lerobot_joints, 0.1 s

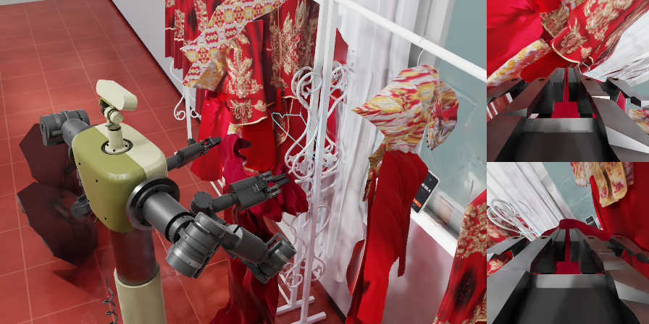R joints -50 86 12 -119 -52 105 96, 568 -184 1215, 99 -13 0, -11 -82 -56, 6. L joints -81 -100 156 -114 90 71 -114, 572 213 1176, 99 14 -5, 12 -55 83, 6. Torso joints 248. Base. Camera -487 -1230 2298, 53 63 -56, 77 -64 0
{"right_j1.pos": -49.7, "right_j2.pos": 86.4, "right_j3.pos": 12.1, "right_j4.pos": -119.3, "right_j5.pos": -51.7, "right_j6.pos": 105.1, "right_j7.pos": 96.4, "right_grip.pos": 7, "left_j1.pos": -80.8, "left_j2.pos": -100.1, "left_j3.pos": 155.9, "left_j4.pos": -113.9, "left_j5.pos": 89.8, "left_j6.pos": 71.2, "left_j7.pos": -114.3, "left_grip.pos": 7, "t1.pos": 247.8, "forward.pos": 0.0, "left.pos": 0.0, "turn_left.pos": 0.0}

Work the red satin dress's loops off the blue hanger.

{"right_j1.pos": -47.8, "right_j2.pos": 86.6, "right_j3.pos": 10.0, "right_j4.pos": -119.3, "right_j5.pos": -51.0, "right_j6.pos": 107.2, "right_j7.pos": 97.3, "right_grip.pos": 0, "left_j1.pos": -79.8, "left_j2.pos": -100.4, "left_j3.pos": 155.8, "left_j4.pos": -114.3, "left_j5.pos": 90.6, "left_j6.pos": 70.2, "left_j7.pos": -114.0, "left_grip.pos": 0, "t1.pos": 248.6, "forward.pos": -0.2, "left.pos": 0.0, "turn_left.pos": 0.0}
